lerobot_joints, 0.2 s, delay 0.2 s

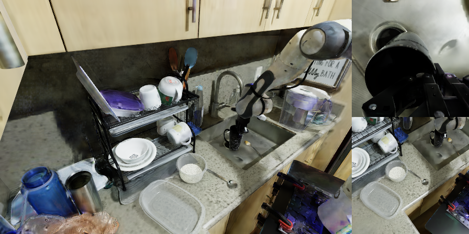R joints -32 36 0 -121 -1 162 -80, 489 -308 -4, 5 -3 -100, -74 67 -6, 7. Camera 212 598 659, 57 -64 -52, -75 -66 -1
{"j1.pos": -32.5, "j2.pos": 36.4, "j3.pos": 0.2, "j4.pos": -121.1, "j5.pos": -1.4, "j6.pos": 161.5, "j7.pos": -79.7, "grip.pos": 8}

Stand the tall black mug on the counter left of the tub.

{"j1.pos": -28.3, "j2.pos": 18.5, "j3.pos": 0.1, "j4.pos": -134.1, "j5.pos": -1.9, "j6.pos": 156.5, "j7.pos": -75.2, "grip.pos": 0}
